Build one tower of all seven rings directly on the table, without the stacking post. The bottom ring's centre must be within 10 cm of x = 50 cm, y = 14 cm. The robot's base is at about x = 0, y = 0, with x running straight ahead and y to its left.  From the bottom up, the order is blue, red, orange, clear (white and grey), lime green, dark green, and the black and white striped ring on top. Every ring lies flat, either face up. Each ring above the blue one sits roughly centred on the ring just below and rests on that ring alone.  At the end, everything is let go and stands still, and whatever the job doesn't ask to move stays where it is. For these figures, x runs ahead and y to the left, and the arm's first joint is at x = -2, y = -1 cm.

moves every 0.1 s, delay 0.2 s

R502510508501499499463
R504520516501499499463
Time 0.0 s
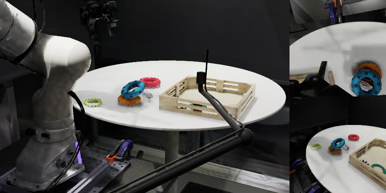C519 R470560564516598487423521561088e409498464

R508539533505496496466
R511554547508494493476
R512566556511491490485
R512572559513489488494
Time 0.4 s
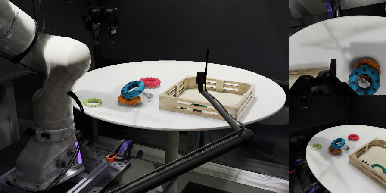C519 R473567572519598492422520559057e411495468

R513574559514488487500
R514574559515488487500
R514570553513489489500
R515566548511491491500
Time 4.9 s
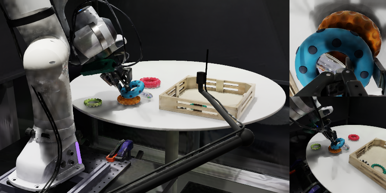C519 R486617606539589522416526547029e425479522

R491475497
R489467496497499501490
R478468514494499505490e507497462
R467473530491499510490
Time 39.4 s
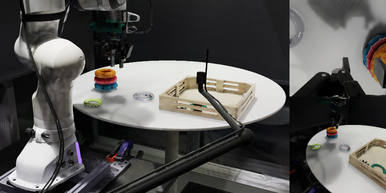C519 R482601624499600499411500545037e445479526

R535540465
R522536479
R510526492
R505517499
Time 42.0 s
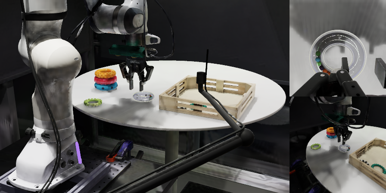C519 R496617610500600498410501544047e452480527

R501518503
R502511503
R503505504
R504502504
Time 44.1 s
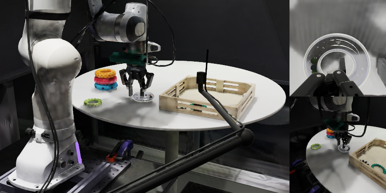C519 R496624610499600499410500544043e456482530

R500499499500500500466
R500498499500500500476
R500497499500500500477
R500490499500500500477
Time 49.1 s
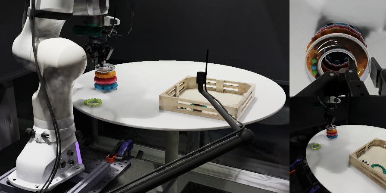C519 R456604645500600499410500544023e451483539

R500499499500500500514
R500499500500500500511
R500498500500500501511
R500498500500500501505
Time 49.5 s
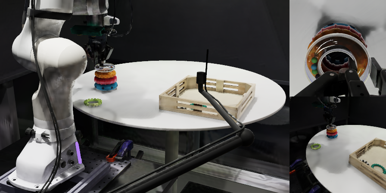C519 R456604645500600500410500544029e451483538

R500488500
R499478500
R498468496
R497461491
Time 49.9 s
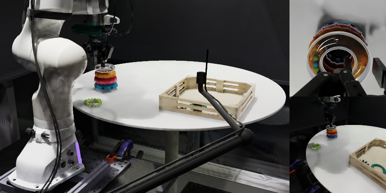C519 R457602645501600501410501544034e449483537

R494474471498499502500
R491490452497498502500
R489512429497498502500
R488527413497498502500
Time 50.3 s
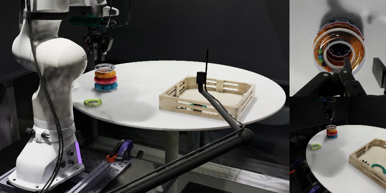C519 R456594642501600502411500546034e443480530

R490535406
R492538405
R493539413502497499500
R493539423502497498500
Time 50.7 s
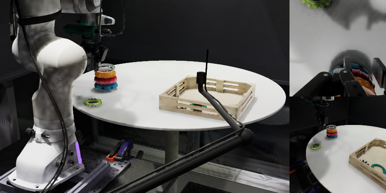C519 R452604617498600497411500546034e432478518

R495535446502497499500
R496531466502498499500
R497519484502498501500
R496511495501497502500
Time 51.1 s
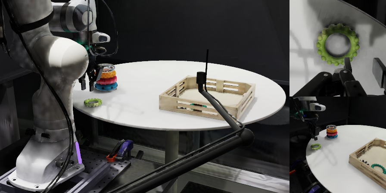C519 R451615597501600498411502546034e424479507

R495504501501497502500
R495502504500497503500
R494501504500497503500
R494502504500497503500
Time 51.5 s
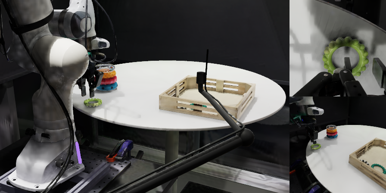C519 R451618595502600499411502546034e424479507

R495502504500498502500
R496502503
R496501503
R497501503
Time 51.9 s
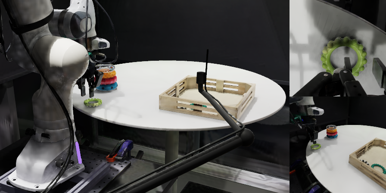C519 R451618595500600500410501545034e424479507

R498500503
R499500502
hold
hold
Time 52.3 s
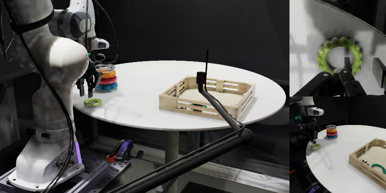C519 R449618596500600499410500544034e424479507

hold
R502500500
R502500500
R502500500
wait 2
R500507499500500500508
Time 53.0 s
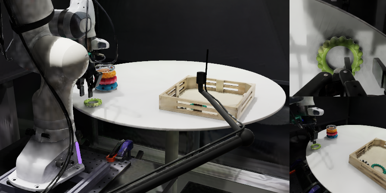C519 R450618596500600499410500544034e424479508

R500514499500500500508
R500518498500500500506
R500519497
R501515496
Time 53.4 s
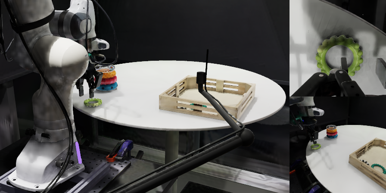C519 R449620597499600500410499544042e426478510

R502510496
R502505496
R503503496
R503501496
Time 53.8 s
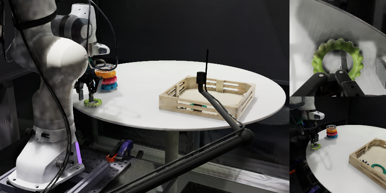C519 R449623597498600500410498544042e428478513

R503501496
R503501496
R502501497
R501501497
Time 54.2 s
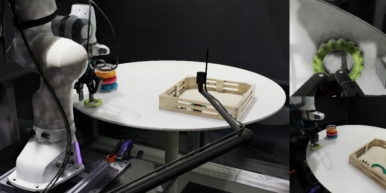C519 R449624596499600500410499544042e428478514

hold
hold
hold
hold
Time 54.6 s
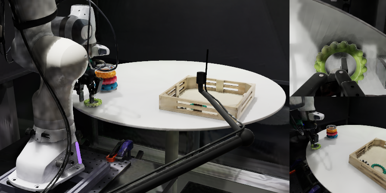C519 R450624596499600499410500544042e428478514

R500499500500500500460
R500500500500500500460
R500499500500500500461
R500499500500500500471
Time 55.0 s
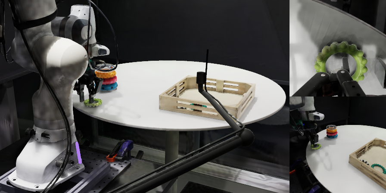C519 R450624596499600499410500544029e428478514

R500498500500500500480
R500498500500500500486
R500490500500500500486
R500483500500500500486
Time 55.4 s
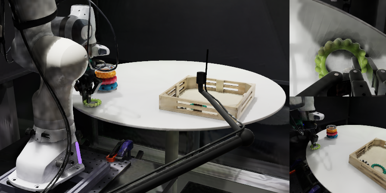C519 R450624596500600499410500544014e428478513

R499464499
R498446498
R497426508
R497413518
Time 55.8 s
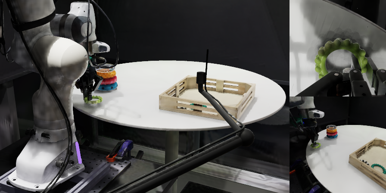C519 R451618596501600499411501545014e424479508

R499422541500498503490
R502437560500498503490
R506464577498498504490
R511486590496499505490
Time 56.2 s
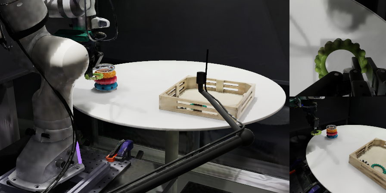C519 R452595605504600503411502545014e420480501

R511502593494500507490
R510510593494500508490
R507511578495500508490
R505509562495501508490
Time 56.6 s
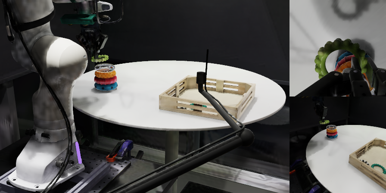C519 R456589628506600504410504544014e430479515

R501506539495501506490
R500503522496501505490
R499500510496500504490
R499499503496500503490
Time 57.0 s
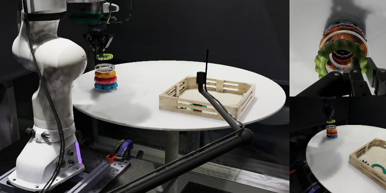C519 R457592643502600502410501544014e443480530

R499499500496500502490
R500500500497500502490
R500501501498500502490
R501502501
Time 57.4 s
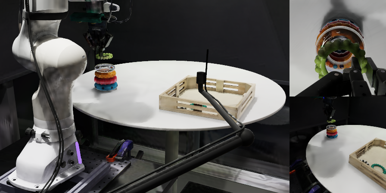C519 R457591644501600501410500544014e445480532

R500502501
hold
hold
hold
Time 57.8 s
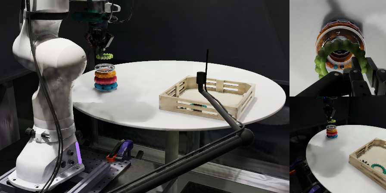C519 R457592644499600499411500545014e446481533

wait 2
R501499498
R500509498
R500520498
R500524498
R500526500
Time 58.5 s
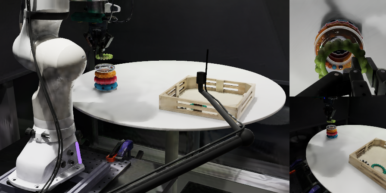C519 R457592644499600499410500544014e447481534

R500520503
R501513504
R501508503
R501505503503501499490
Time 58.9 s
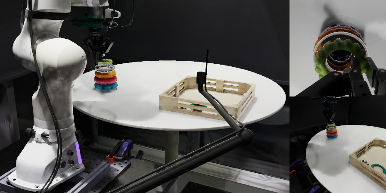C519 R457598643498600497410500543014e448482535

R501504503503501498490
R501504503503501498490
R501504502
R500503500
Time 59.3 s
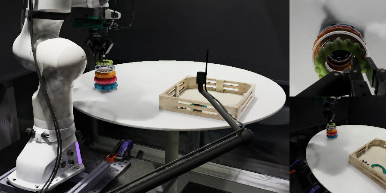C519 R457598644499600498410500543014e449482536

hold
hold
hold
R500498500500500500514
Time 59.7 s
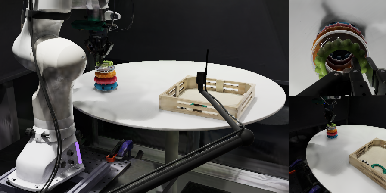C519 R457599644499600500410500544014e449482536

R500498499500500500511
R501497499500500500511
R501497499
R500486499
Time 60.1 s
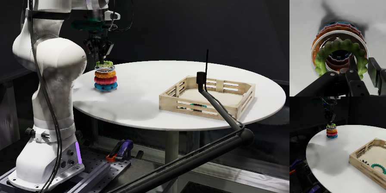C519 R457599644500600500410500544025e448482535

R499477499
R506468494
R512463488
R532470474497499502500
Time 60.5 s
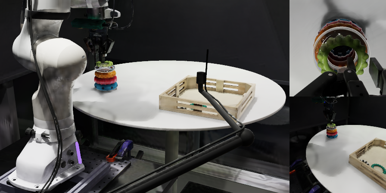C519 R458595645501600502411501545025e447481533

R551480462497499503500
R566493451497498503500
R572502444498498503500
R572507441498498503500
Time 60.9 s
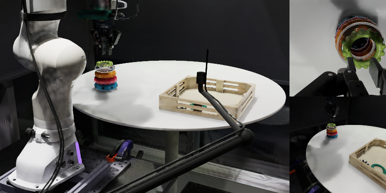C519 R471587638502600501411502546025e444479527

R570508442499497503500
R569508445500497503500
R569508448501497503500
R570508450501497502500
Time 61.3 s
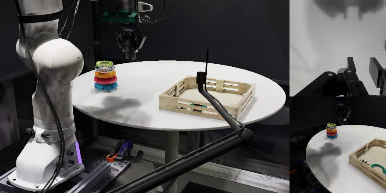C519 R496589620502600499411502546025e443478522

R570508451501497502500
R571509452501497502500
R573510452501497502500
R575512453500496502500
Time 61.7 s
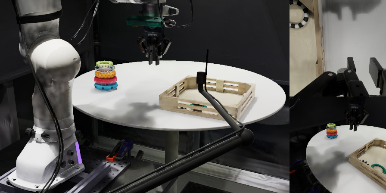C519 R518590604501600499412501547025e446478520

R577514455500496501500
R573518462500496501500
R569522467500496502500
R551527480500496502500
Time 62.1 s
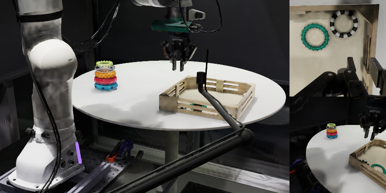C519 R540592588501600500412501547025e452479519

R536531490500496502500
R521525499499496502500
R512517504499496501500
R508509505500496501500
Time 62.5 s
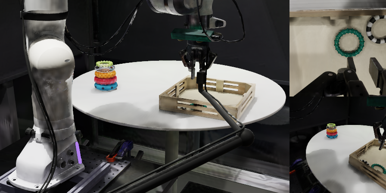C519 R551599581500600500412500547025e460481520

R507504504500497501500
R506503504500497501500
R506504503500497501500
R504505503500497501500
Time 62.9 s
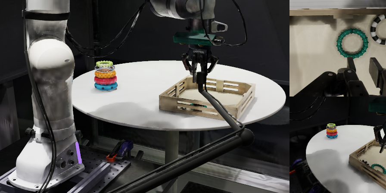C519 R552600582500600499411501546025e462482521

R503505502
R502503501
hold
hold
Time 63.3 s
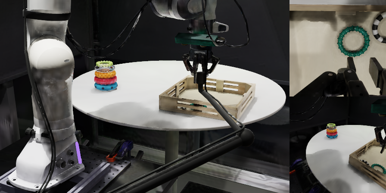C519 R553601582500600500410500544025e464482522

R499498499
R498498499
R498499498
R498499498
